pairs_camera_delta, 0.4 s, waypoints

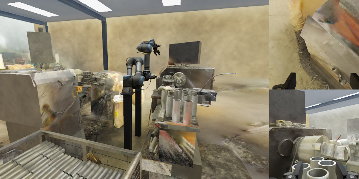R 295 -187 2118, 93 -22 29, 34 24 -91, 57. L 444 -650 2818, 43 81 39, 47 16 -87, 87. Camera 1384, 0 -98 -22

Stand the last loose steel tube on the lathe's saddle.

R: position x=+1 y=-3 z=+0 rotation rx=+0.1 ry=+0.0 rz=+0.0 grip=-1 | L: position x=+0 y=+0 z=+0 rotation rx=+0.0 ry=-0.1 rz=+0.0 grip=+1
